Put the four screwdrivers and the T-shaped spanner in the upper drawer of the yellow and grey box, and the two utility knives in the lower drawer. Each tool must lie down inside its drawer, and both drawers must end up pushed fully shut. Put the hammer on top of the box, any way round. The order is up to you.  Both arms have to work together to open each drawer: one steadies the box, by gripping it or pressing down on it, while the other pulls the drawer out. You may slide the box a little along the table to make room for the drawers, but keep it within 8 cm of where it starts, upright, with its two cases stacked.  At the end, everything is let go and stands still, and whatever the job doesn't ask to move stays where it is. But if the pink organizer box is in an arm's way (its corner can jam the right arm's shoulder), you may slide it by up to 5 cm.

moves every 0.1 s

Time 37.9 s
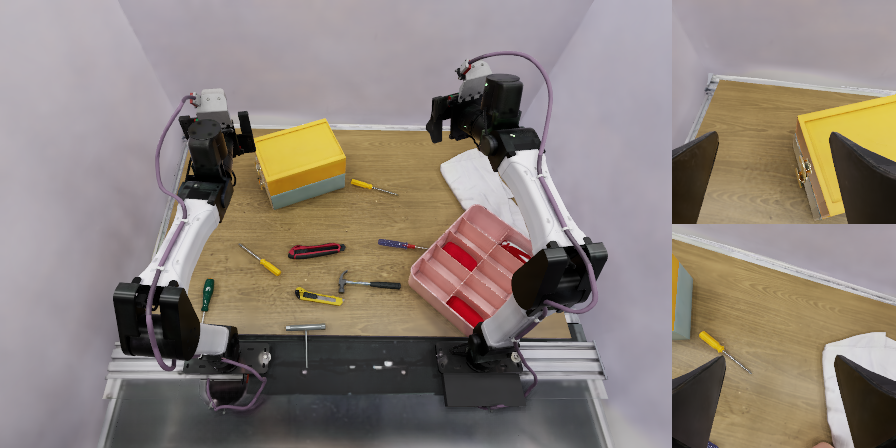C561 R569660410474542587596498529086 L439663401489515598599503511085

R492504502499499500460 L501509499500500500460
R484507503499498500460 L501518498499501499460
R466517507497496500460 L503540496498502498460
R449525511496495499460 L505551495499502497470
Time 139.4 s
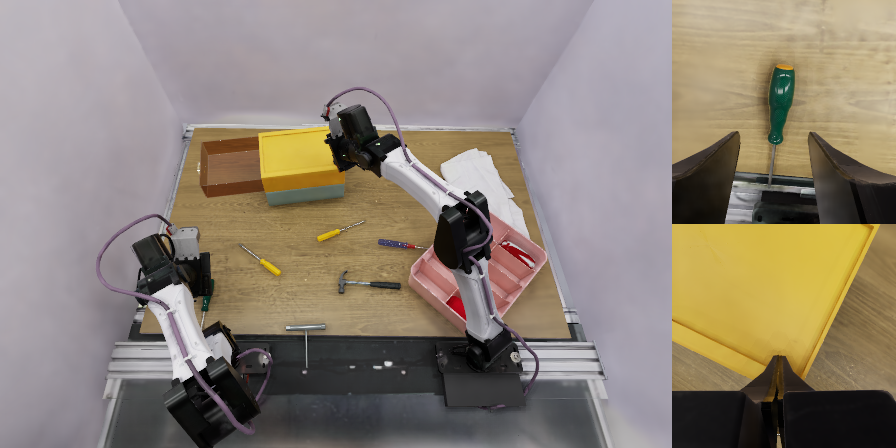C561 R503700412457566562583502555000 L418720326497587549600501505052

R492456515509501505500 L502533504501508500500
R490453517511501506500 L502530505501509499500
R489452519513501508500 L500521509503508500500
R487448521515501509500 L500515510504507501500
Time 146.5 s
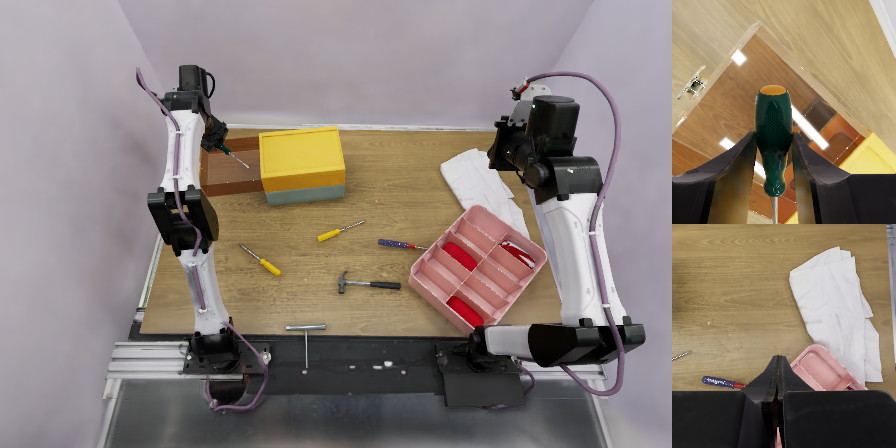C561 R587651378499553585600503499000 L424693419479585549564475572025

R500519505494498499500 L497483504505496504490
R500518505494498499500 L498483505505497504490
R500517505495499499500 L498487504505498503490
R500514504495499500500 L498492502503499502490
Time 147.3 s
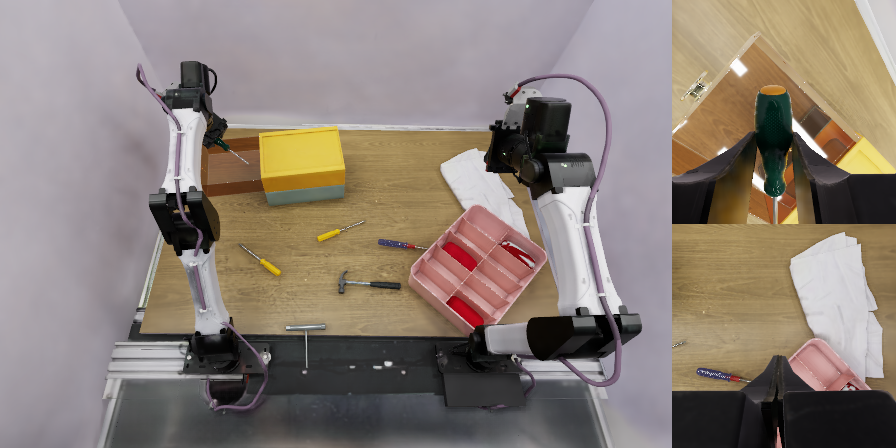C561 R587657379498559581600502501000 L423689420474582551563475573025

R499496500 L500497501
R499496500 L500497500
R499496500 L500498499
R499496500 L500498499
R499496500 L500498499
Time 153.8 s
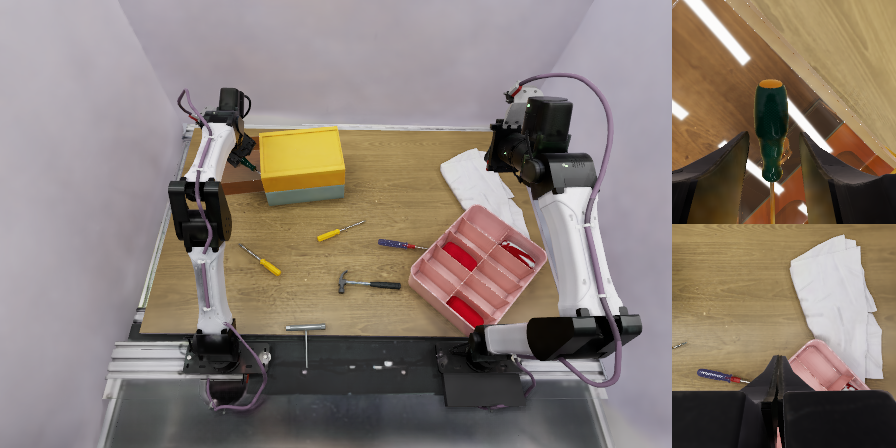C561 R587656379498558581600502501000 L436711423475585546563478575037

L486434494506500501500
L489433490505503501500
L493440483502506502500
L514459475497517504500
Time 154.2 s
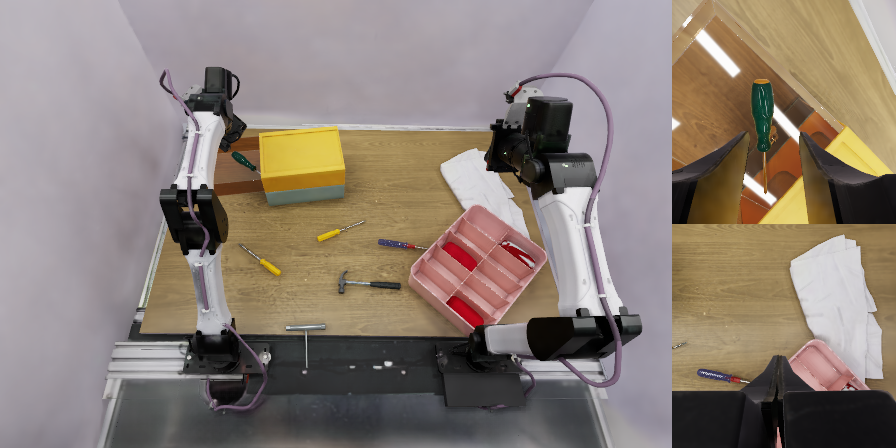C561 R587656379498558581600502501000 L433692423474581553564473572037

L535476469492527505500
L552490463489535506500
L566497460487540507500
L571502458487543507500
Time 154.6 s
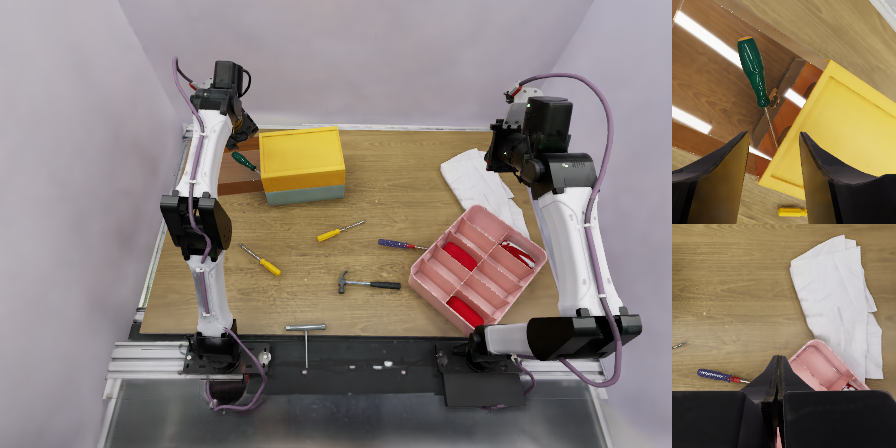C561 R587656379498558581600502501000 L446686414484582554583481553037

L568502459488543507500
L564502458489542507500
L562500459490542507500
L562502458491542508500
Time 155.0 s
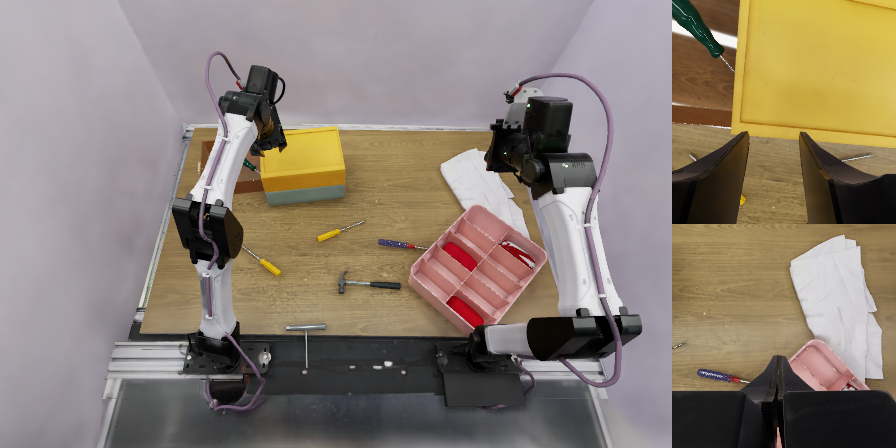C561 R587656379498558581600502501000 L465685405498586551598491519037

L563505458492543507500
L563507458493543507500
L562510458493543507500
L559513460494543507500
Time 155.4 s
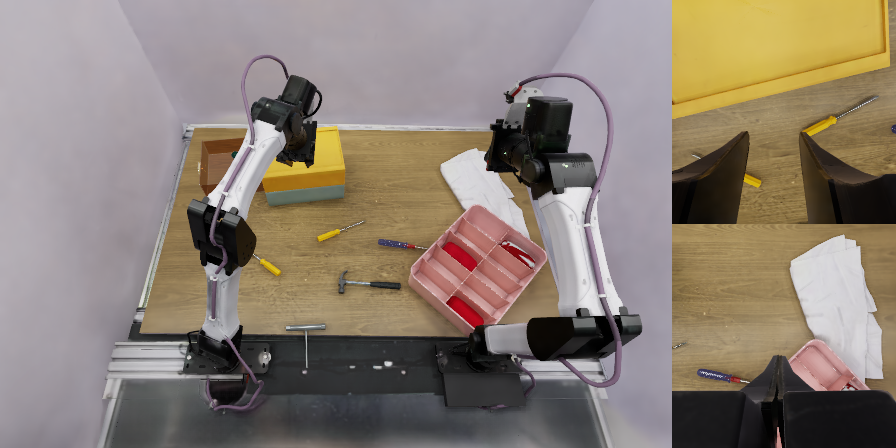C561 R587656379498558581600502501000 L483686395511588546598498481037

L558517461494543506500
L555523462494542506500
L555526464495542506500
L556532465495543505500
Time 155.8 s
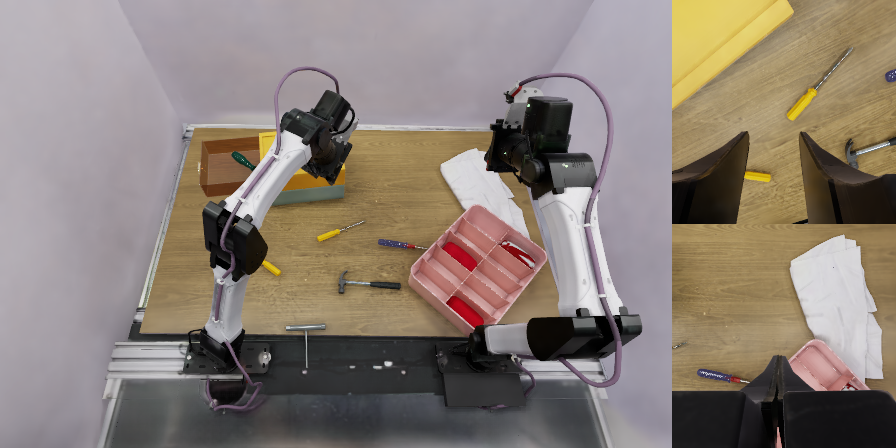C561 R587656379498558581600502501000 L498689385521590537584503446037

L559537467496544505500
L560544469496544504500
L561551469496544505500
L561554469496544505500
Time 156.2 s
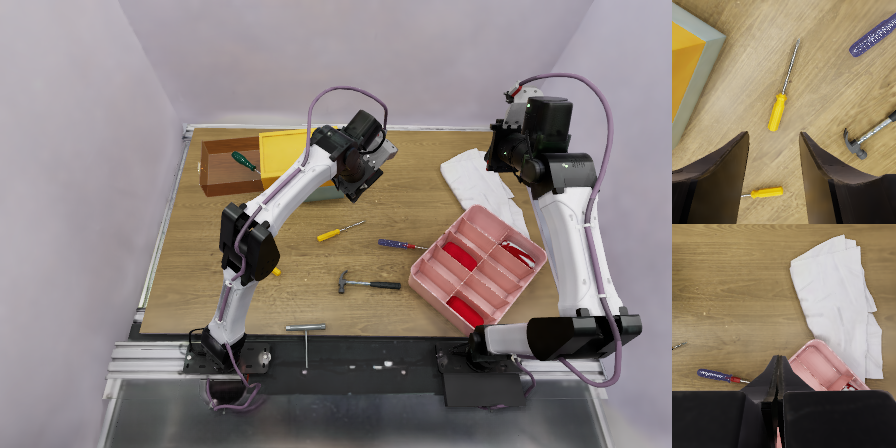C561 R587656379498558581600502501000 L514696377530591528557506418037

L562554468496544504500
L562552467496544503500
L562548467497544501500
L563542469498544499500
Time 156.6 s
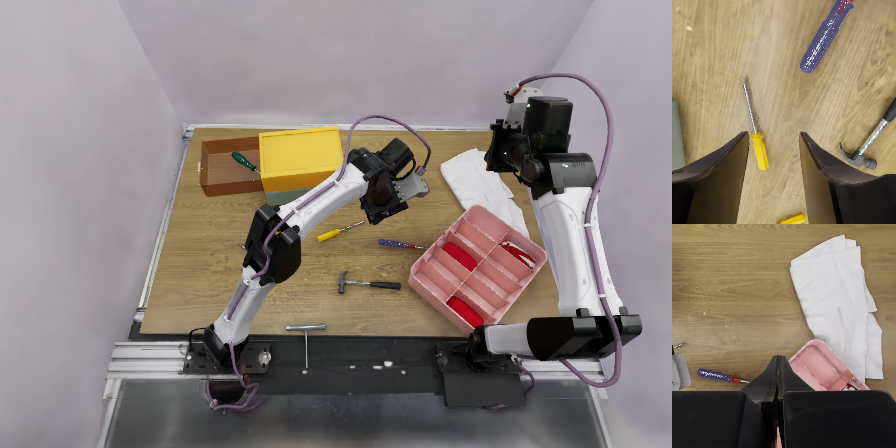C561 R587656379498558581600502501000 L530709369533594513521507402037

L563538469499544498500
L553532473498537497500
L539529475497530499500
L520523479495520501500
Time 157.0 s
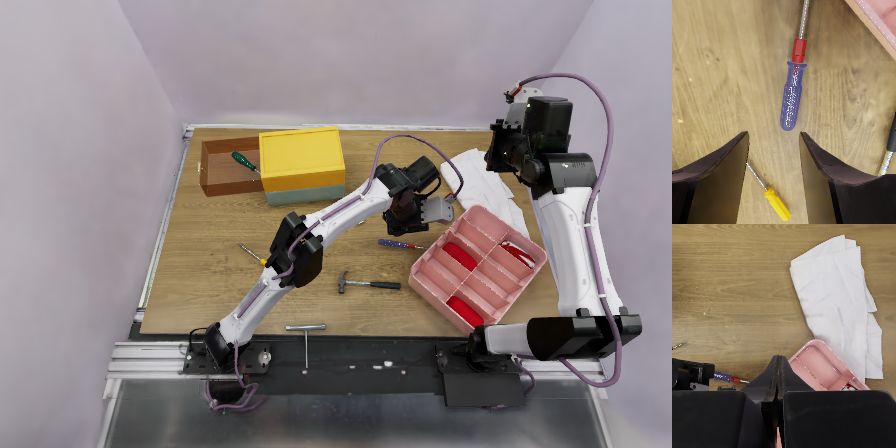C561 R587656379498558581600502501000 L545716365538592505490510401037

L509516485495513501500
L504513488494508501500
L503513488494506501500
L503512488493505501500
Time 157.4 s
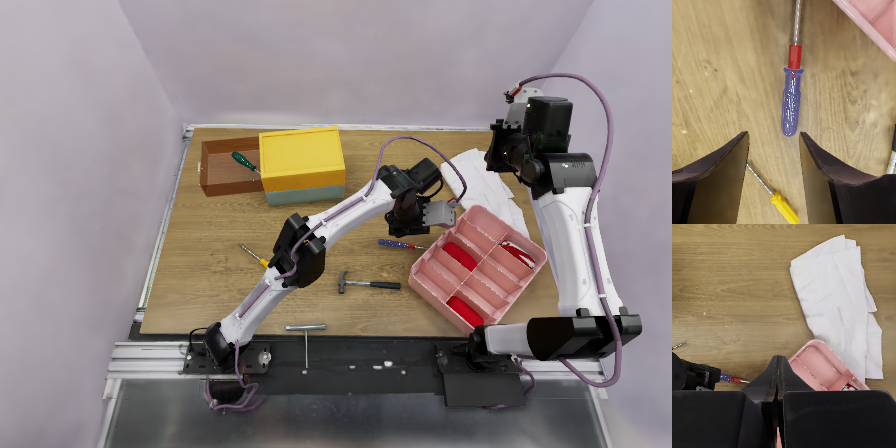C561 R587656379498558581600502501000 L546717365538593504484510402037

L503512488494505501500
L503512490494504501500
L501511491495503501500
L501507494497502501500
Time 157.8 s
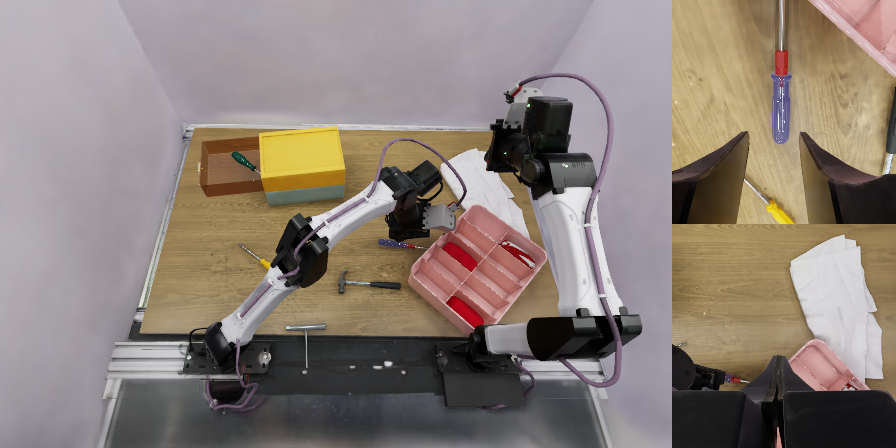C561 R587656379498558581600502501000 L546720363537593498481505402037

L501501497
L501498499
L501497501
hold
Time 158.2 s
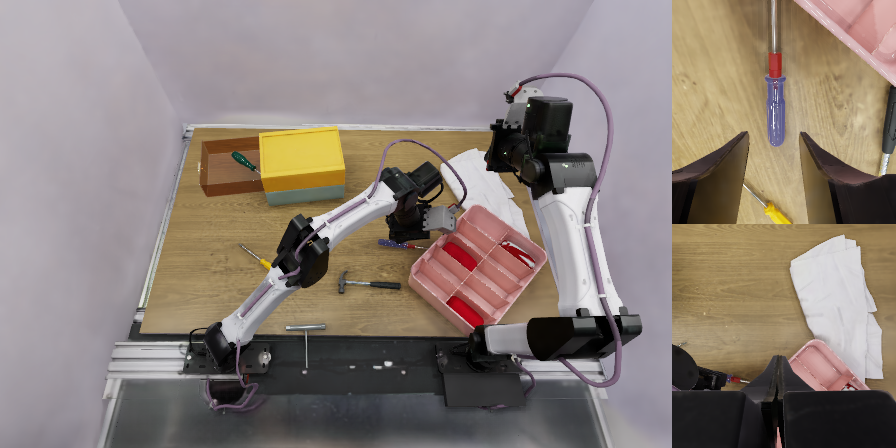C561 R587656379498558581600502501000 L546720362537593496480504402037

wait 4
L500514502500500501509
L499525503499500503509
L498534504498500504507
L497540503497501505500
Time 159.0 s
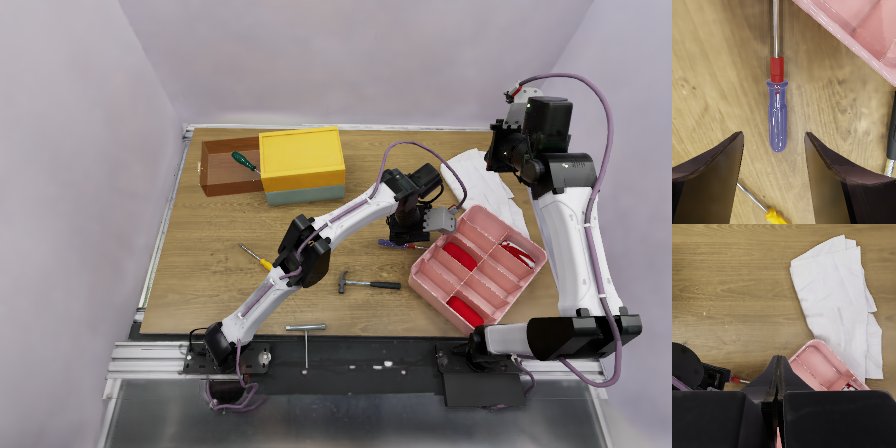C561 R587656379498558581600502501000 L547723363536593496480504402046

L496539503497501505500
L495532503498500504500
L496525503
L496521502
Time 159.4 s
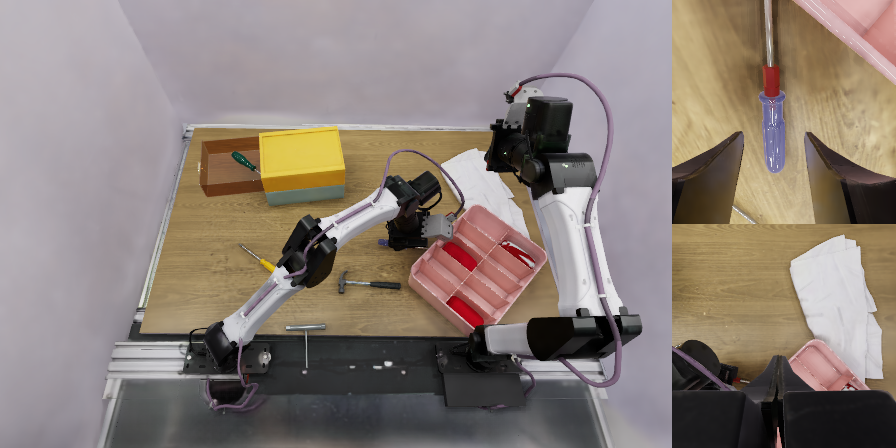C561 R587656379498558581600502501000 L547731363534594494478501402046

L496520503
L496519503
L496518503
L496518503499500502500
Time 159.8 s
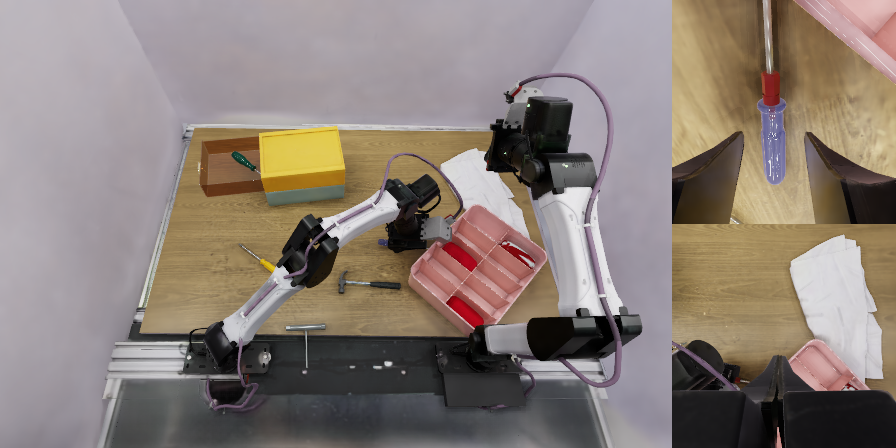C561 R587656379498558581600502501000 L547734363533594494478501402046

L495516503
L496512503
L497509503
L497505503
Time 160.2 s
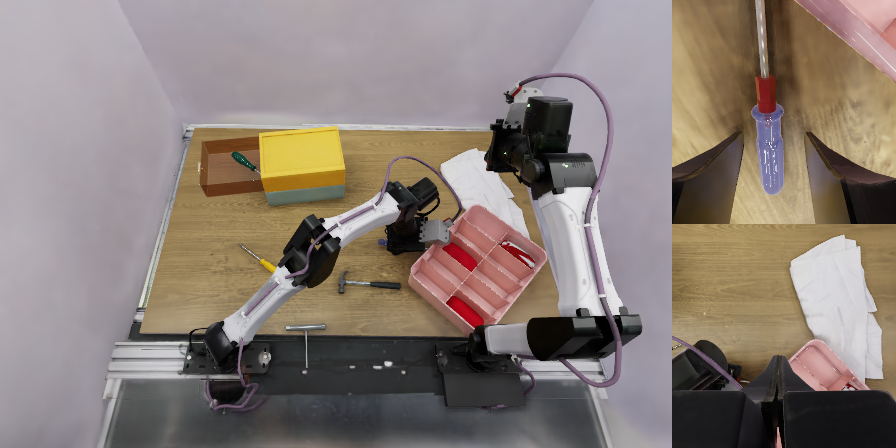C561 R587656379498558581600502501000 L547737362532594493478500402046

L497504503
L497504503
L498504502
L498504502
L498503502
L498503502
L498503502
L498503502
L498503501
L499503501
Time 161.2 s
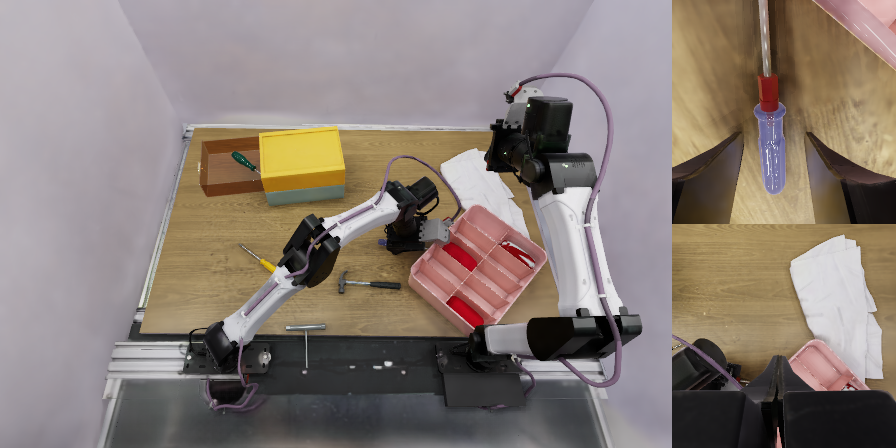C561 R587656379498558581600502501000 L547737363532594493478500402046

L499503500
L499503500
L499503500
L499503501
L499503500
L499503500
L499503500
L499503500
L499503500500500501460
L499502500500500500460
L499502501501500500464
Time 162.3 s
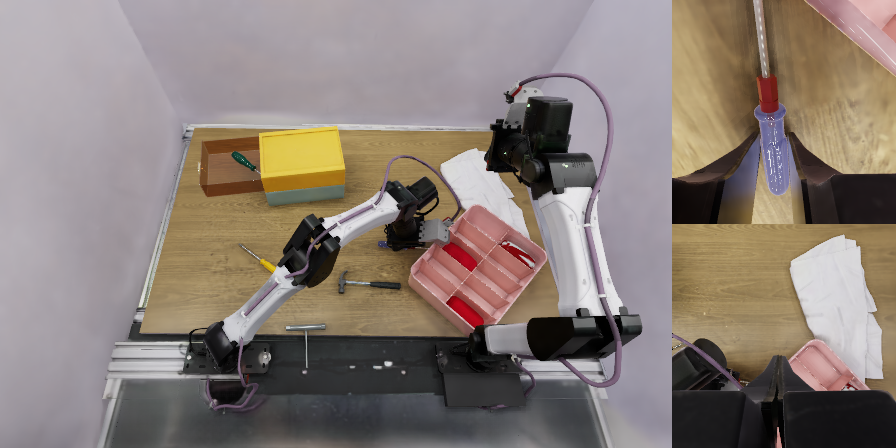C561 R587656379498558581600502501000 L546737362532594491478498402019

L500502502502500500482
L499503503502500501482
L499502503502500501481
L498497504
L497492504
L492479509502500499490
L487467514
L481449519504500497490
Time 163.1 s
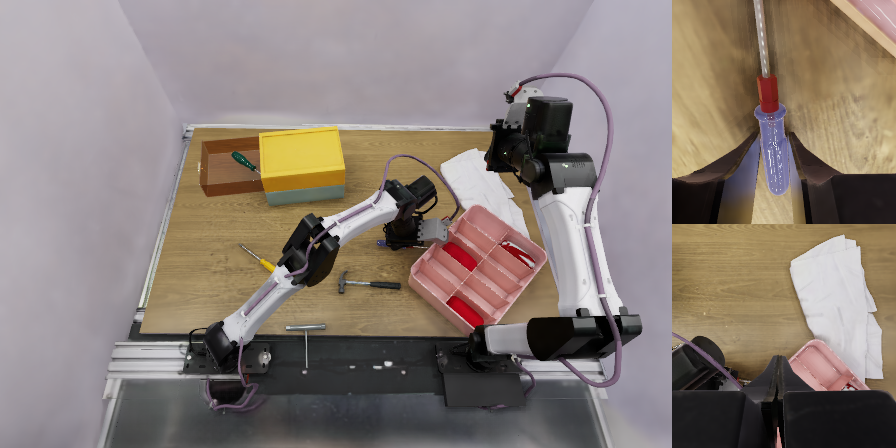C561 R587656379498558581600502501000 L545736364532594491478498402019

L477432522506500495490
L479415516508500491490
L482394510511501486490
L478391506510490487490
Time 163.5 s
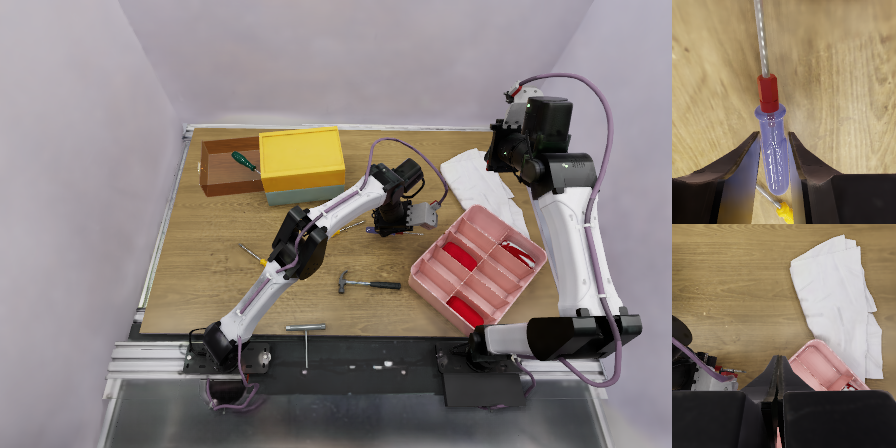C561 R587656379498558581600502501000 L537725370534594495481502402019

L472400504507479491490
L461419505503469495490
L451438506498462498490
L442447505496459500490
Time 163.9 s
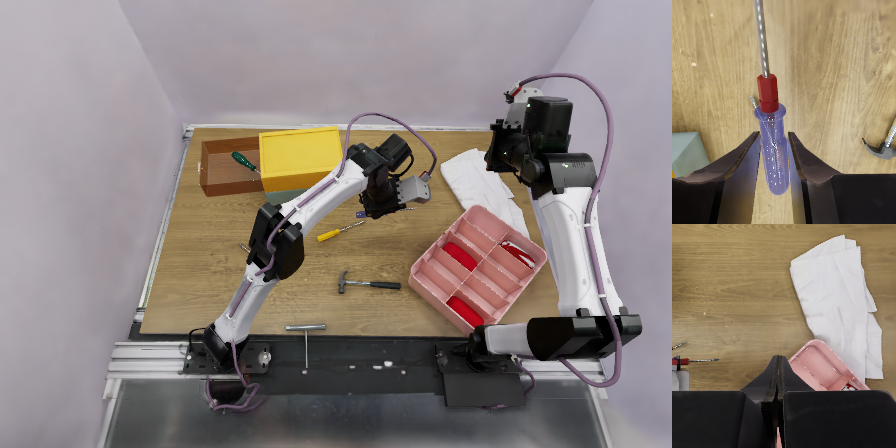C561 R587656379498558581600502501000 L527708373536593507505506400019

L439443506497457499490
L439437508499456497490
L439435508500456497490
L440440510500456496490
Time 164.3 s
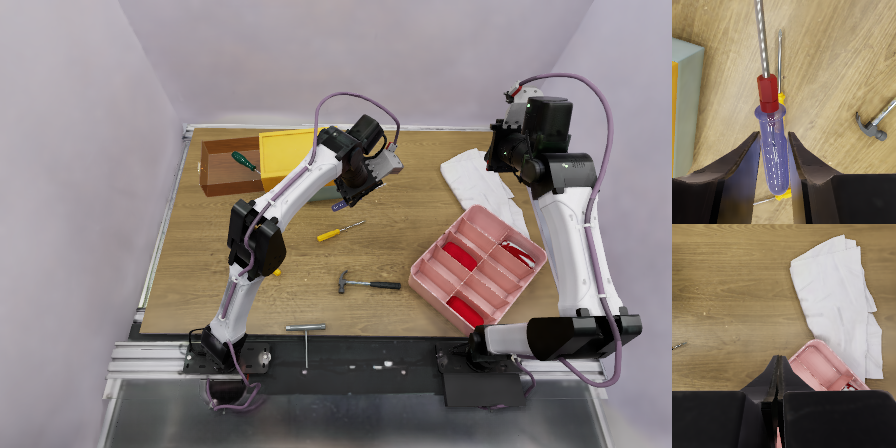C561 R587656379498558581600502501000 L510699377529594517544503410019

L440446511499456496490
L444450514501457495490
L447448516503457495490
L449447518505457494490
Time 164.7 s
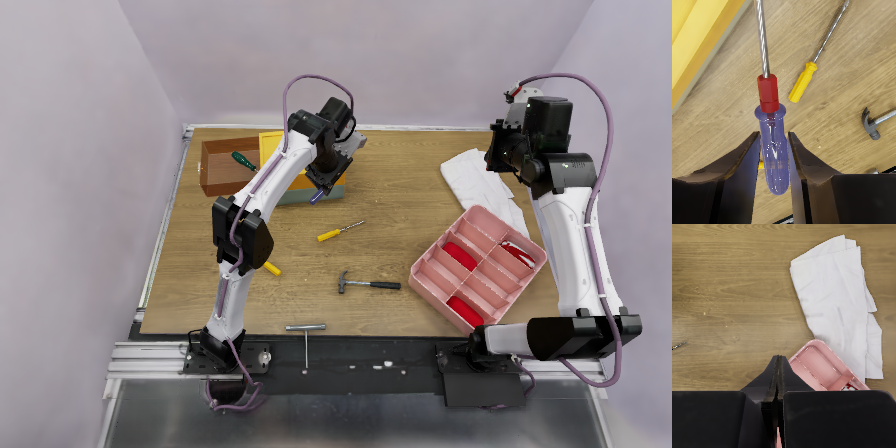C561 R587656379498558581600502501000 L494694383520595523576500435019

L449447520506457494490
L449453522507457493490
L448461523507458493490
L449470524508458492490
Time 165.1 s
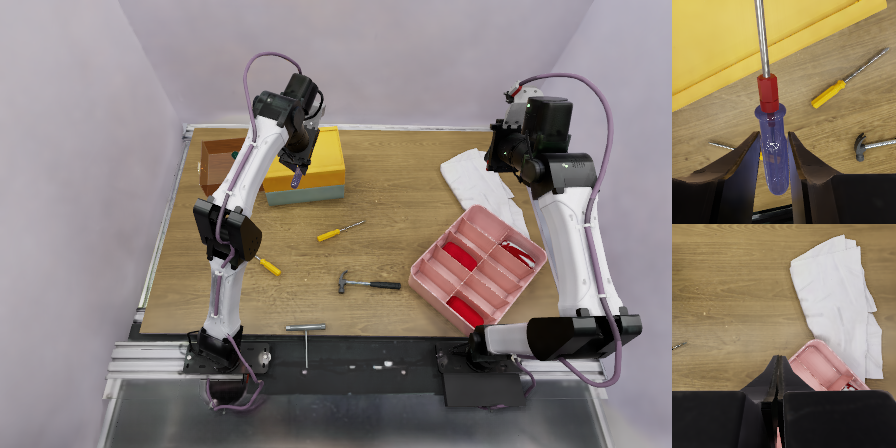C561 R587656379498558581600502501000 L479685391513593535595498470019

L451472525509459492490
L456473524510459492490
L459472524512459492490
L461474525513459492490
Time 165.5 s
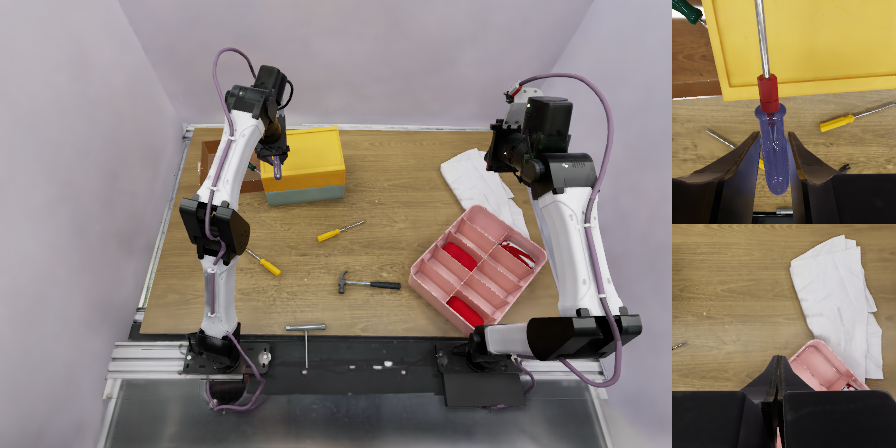C561 R587656379498558581600502501000 L465685398502592540600495508019

L460477526513458492490
L452484527512458493490
L444491529511457494490
L441499526509457495490
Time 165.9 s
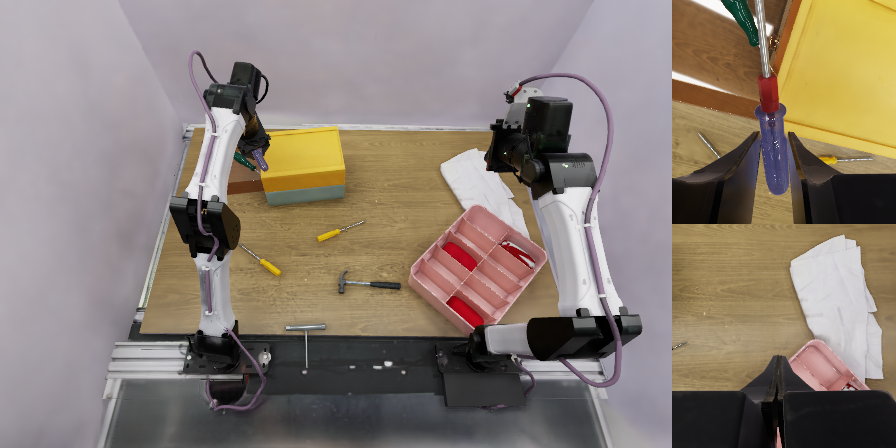C561 R587656379498558581600502501000 L451687405490590542589490545019

L443504523508458496490
L457501516507465497490
L470496511507473498490
L485488507507482499490
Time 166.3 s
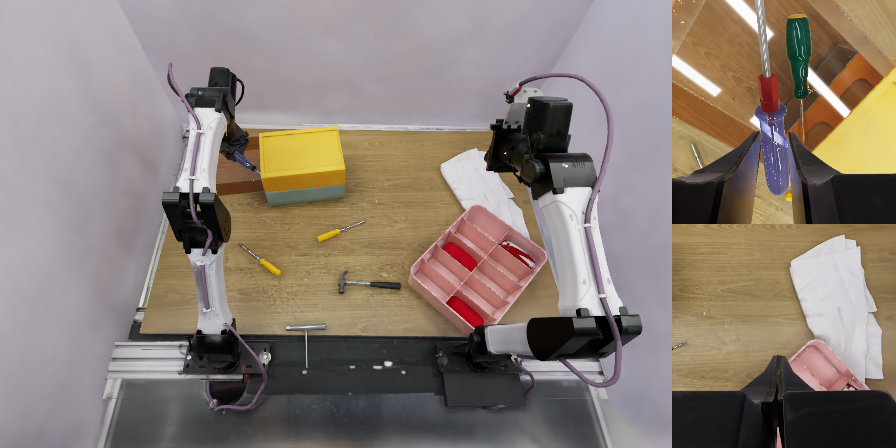C561 R587656379498558581600502501000 L437694410479591536570488570019

L494482505507489500490
L498478503507494501490
L498476502507496501490
L499476500506496501490
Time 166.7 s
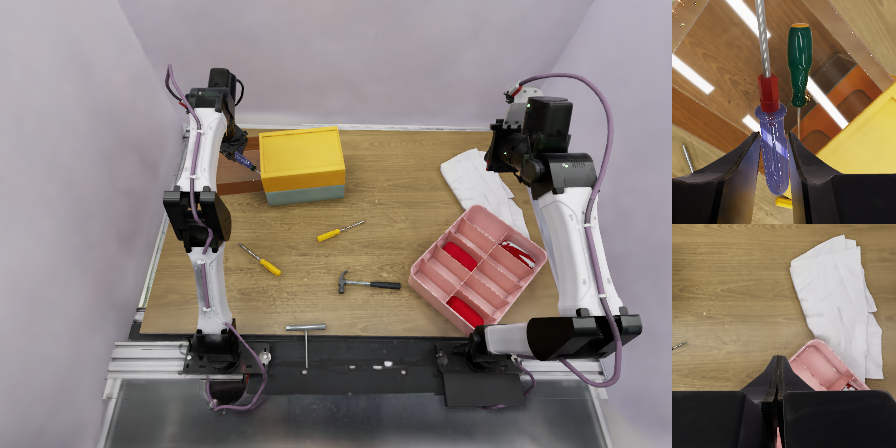C561 R587656379498558581600502501000 L437695411478591536566487574019

L498476499506497501490
L499478499506497501490
L499486497503499501490
L500488496
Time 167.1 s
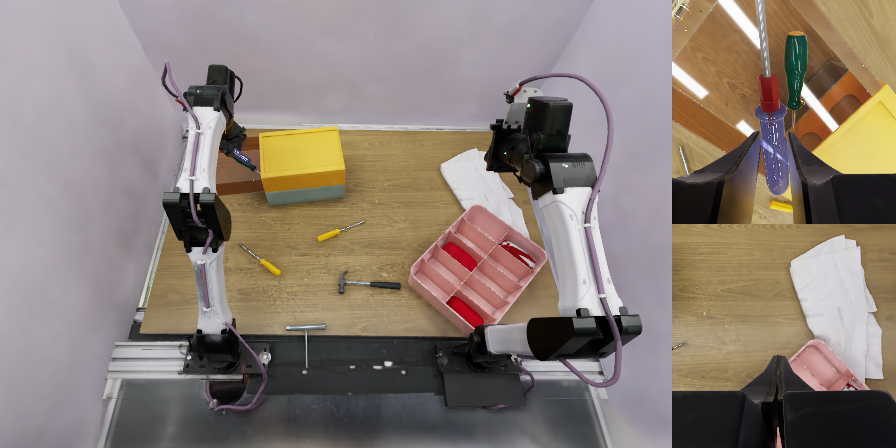C561 R587656379498558581600502501000 L436692412476589538564485575019

L500489496
L501489497
L501489498
L500493499
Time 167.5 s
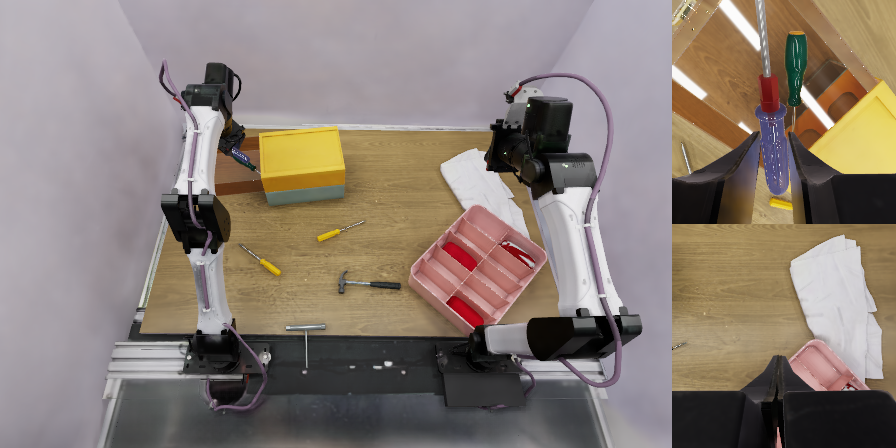C561 R587656379498558581600502501000 L436689411476589539564484575019

hold
L500502501
L501503501
L501503501
L501503501
L500503501
L500503501
L500503501
L501502501
L501502501
L501516501497500500490
L500529501493500500490
L500542501490500500490
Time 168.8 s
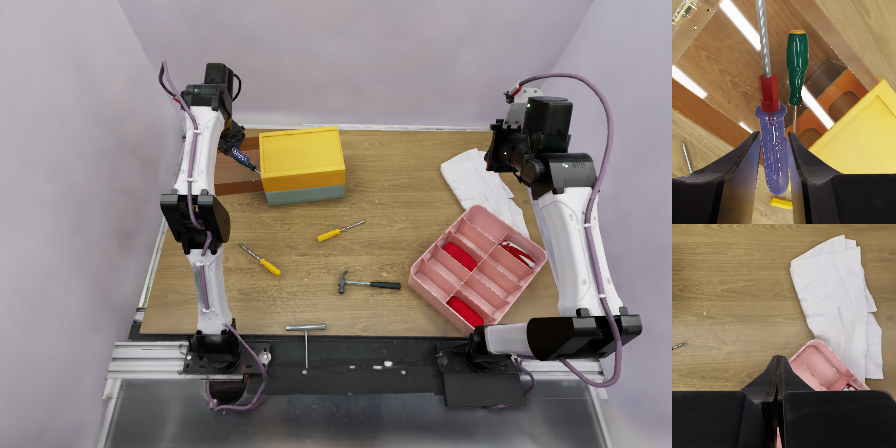C561 R587656379498558581600502501000 L436690410476589539564485575019

L501551501488500500490
L501548501489500500490
L501550501488500500490
L501545501490500500490
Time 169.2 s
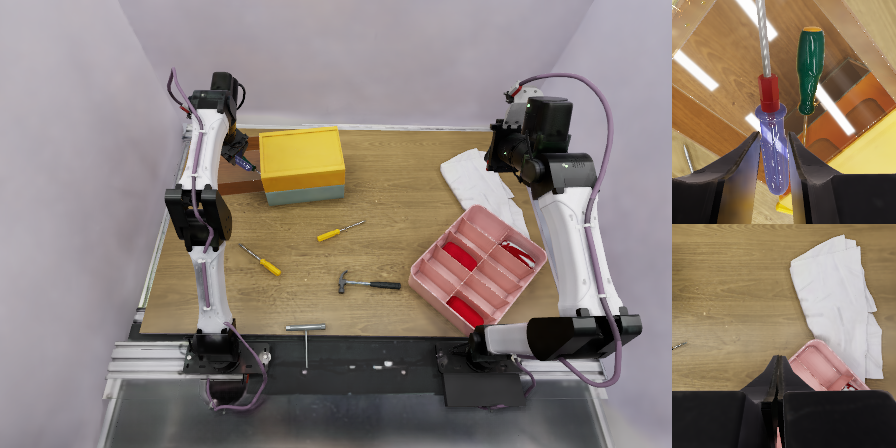C561 R587656379498558581600502501000 L436699411476592531564491576019

L501541501491500500490
L501535501492500500490
L502533500493500500490
L502532501494500500490
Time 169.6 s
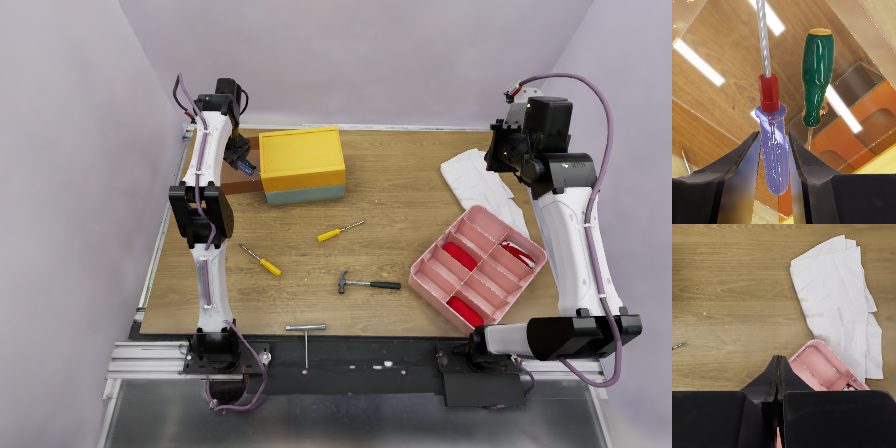C561 R587656379498558581600502501000 L436705411476593528564494576019

L503529501494500500490
L502529501494500500490
L502530501494500500490
L503528501495500500490
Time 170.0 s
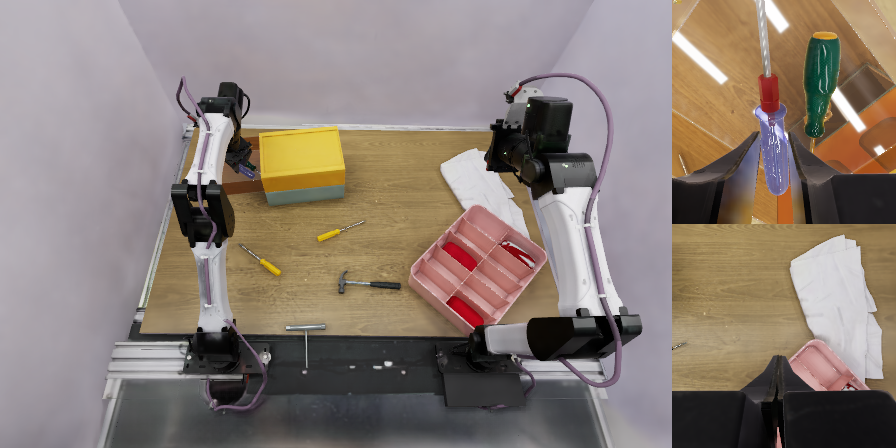C561 R587656379498558581600502501000 L436709412476594525564496576019

L503525502496500500490
L503523501496500500490
L503523499495500500490
L503523498495500500490
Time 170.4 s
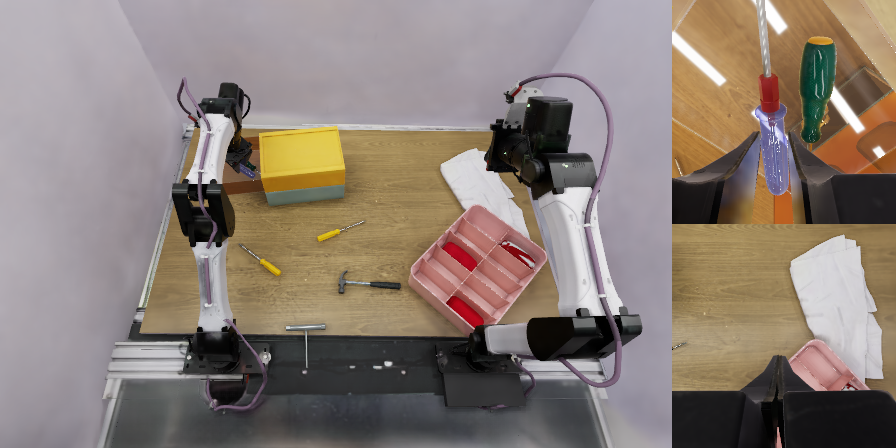C561 R587656379498558581600502501000 L436710413476593526564496576019

L503521497495500500490
L502519497495500500490
L503519497495500500490
L502518497495500500490
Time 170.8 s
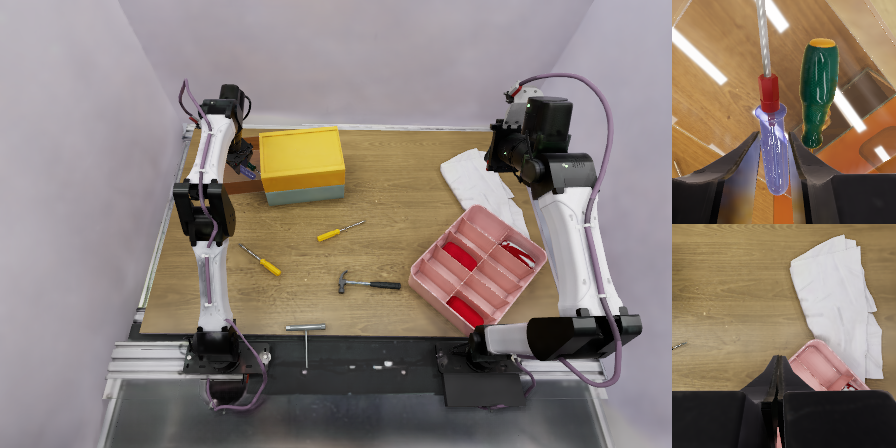C561 R587656379498558581600502501000 L436712413476594524564497576019

L502514497496500500490
L502506497
L502500498
L501497499
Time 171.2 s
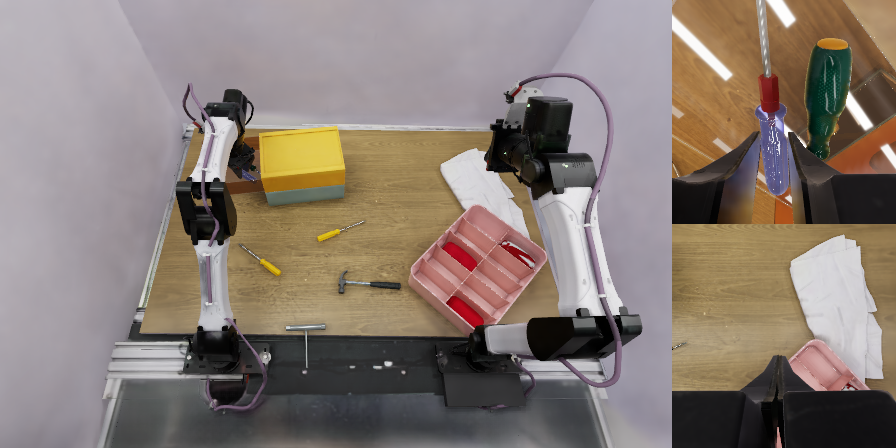C561 R587656379498558581600502501000 L437716412476595521565499576019

L501496500
L500497500
L500497500
L500497500
L500497500
L500497500
L500497500
L500497500
L500497500501500500514
L500497500501500500512
L500497501501500500512
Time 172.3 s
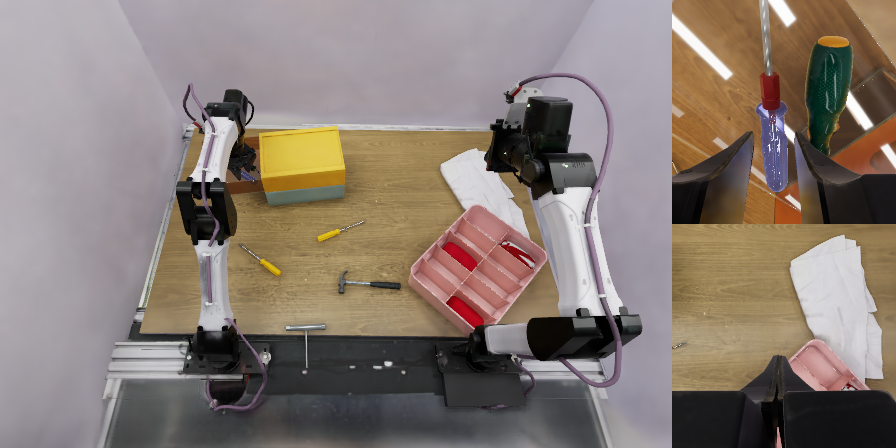C561 R587656379498558581600502501000 L437716412476595521564500576031

L500497500
L500497500
L500497501
L500497500
L500493500
L501488499
L501471499505500500500
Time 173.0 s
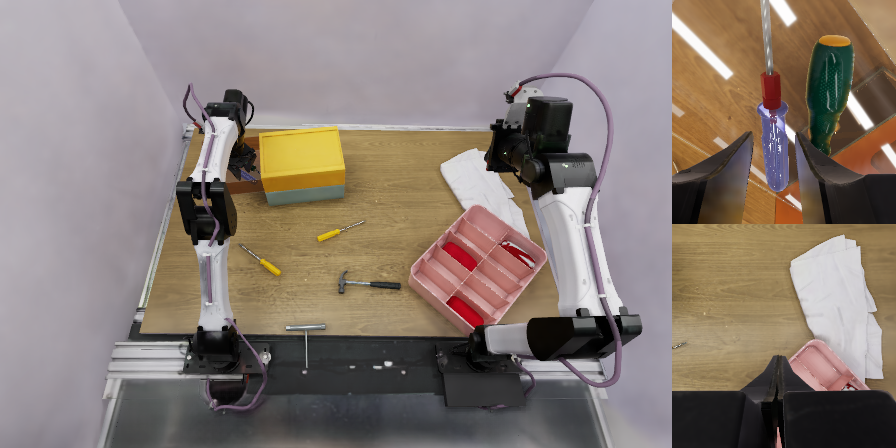C561 R587656379498558581600502501000 L437715412476595521564500576031

L500455499508500499500
L500439499513500499500
L499426500517500499500
L505426494516506500500
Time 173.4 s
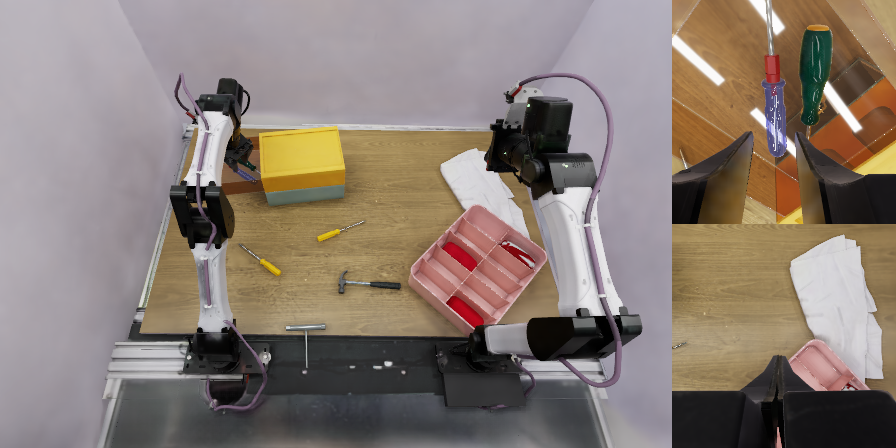C561 R587656379498558581600502501000 L437702411476592530564492576031

L512433489514511500500
L525451478508523502500
L536469470502533503500
L546486466498540504500
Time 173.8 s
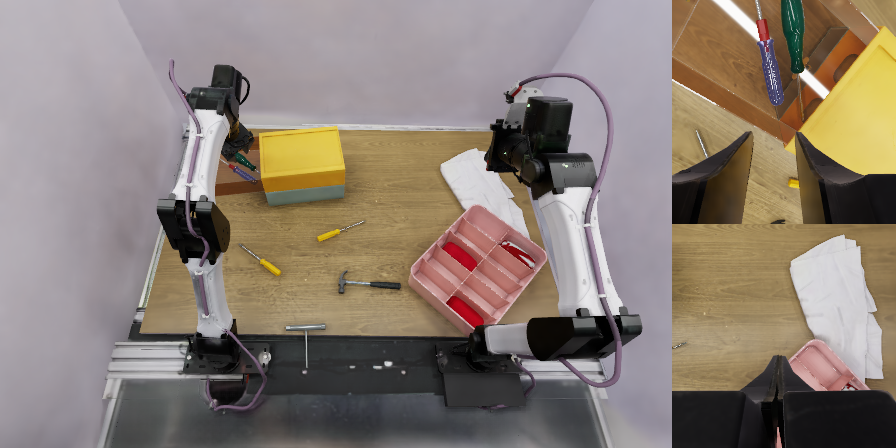C561 R587656379498558581600502501000 L444685403481589541577488563031

L552492468499543504500
L550502473499544504500
L547508477500545504500
L544515484501545503500
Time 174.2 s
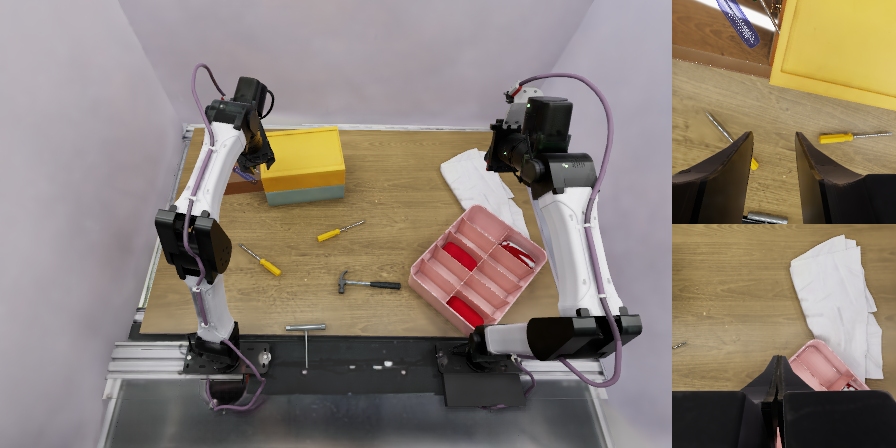C561 R587656379498558581600502501000 L458686391494590543596493528031

L542522487501545503500
L545527488501546503500
L548530489501546502500
L550531488502546502500
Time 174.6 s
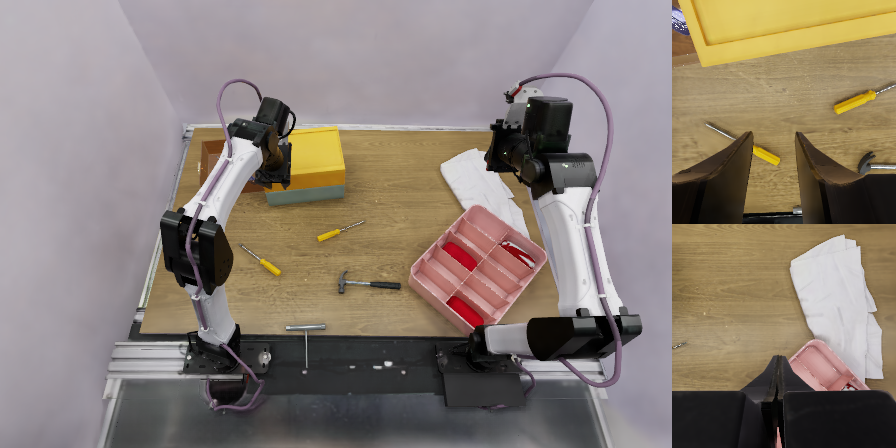C561 R587656379498558581600502501000 L468695384507592538599498488031

L550531488502546501500
L550530487502546501500
L551529487502546500500
L551531487501546500500
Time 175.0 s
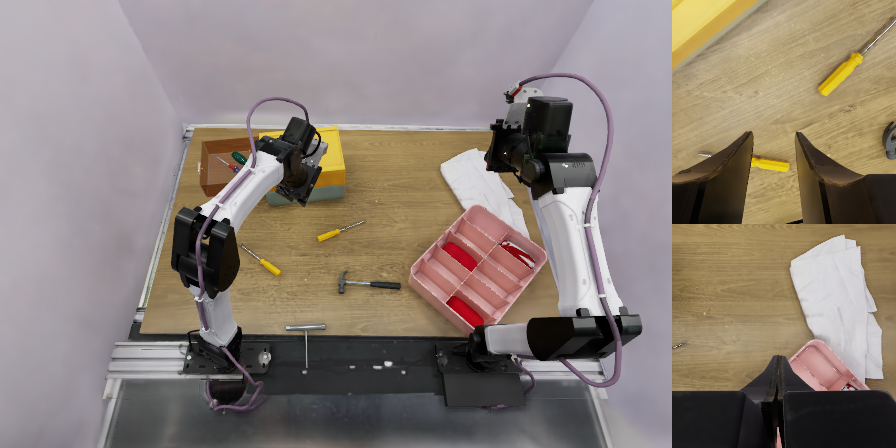C561 R587656379498558581600502501000 L481704378518593532586500449031

L551537485500546501500
L550542484498545502500
L549549482497545503500
L540545485496538502500
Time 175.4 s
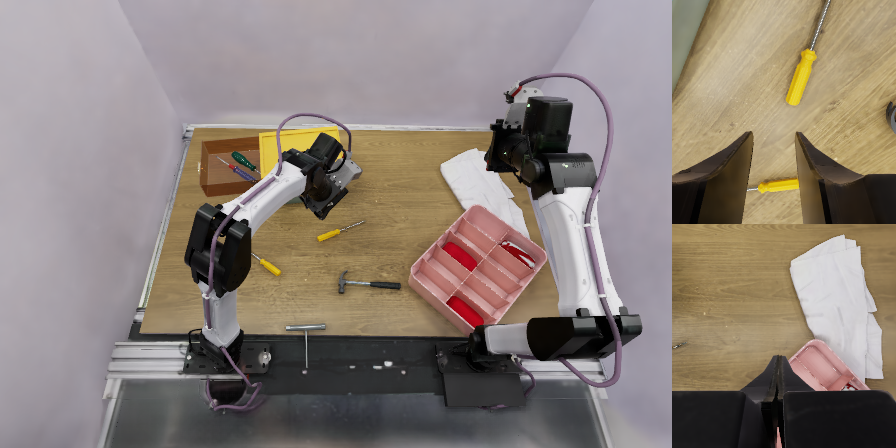C561 R587656379498558581600502501000 L494712373526594522559503419031

L532537488496531501500
L520525494497520499500
L512518499498512499500
L509514500498508498500
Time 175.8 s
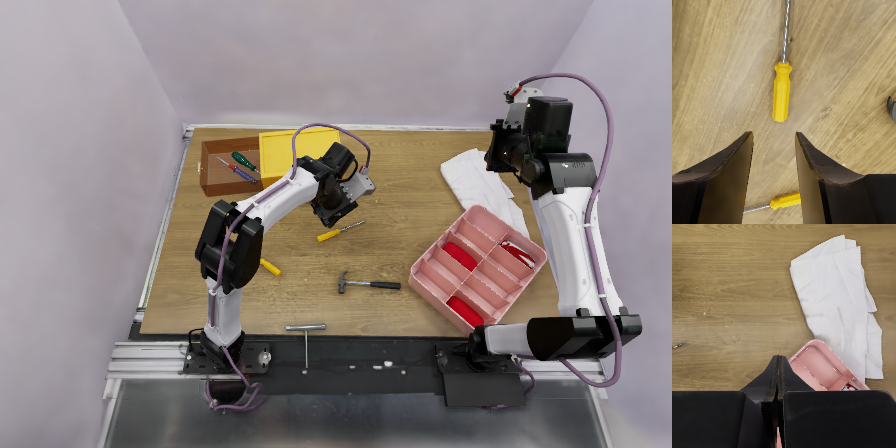C561 R587656379498558581600502501000 L498716372528595517543503410031

L508513500497506498500
L507513499497505498500
L507513499496504498500
L506512499497503499500
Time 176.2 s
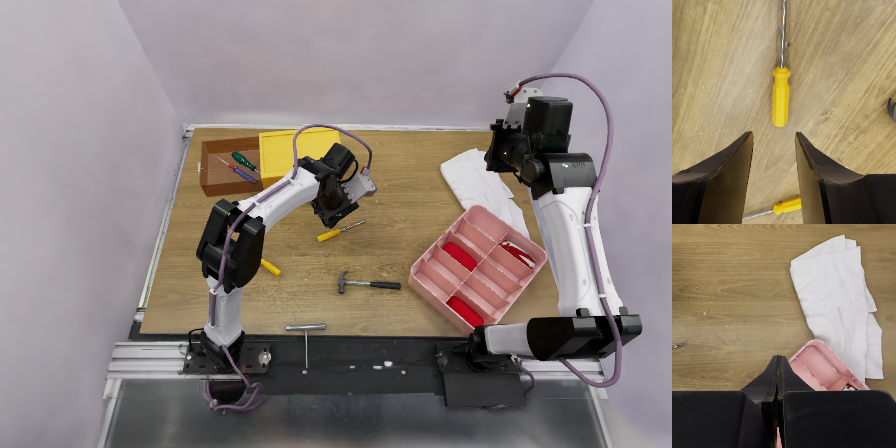C561 R587656379498558581600502501000 L499718372529594515541502409031

L504509499497502499500
L502503500
L502498501
L501497502
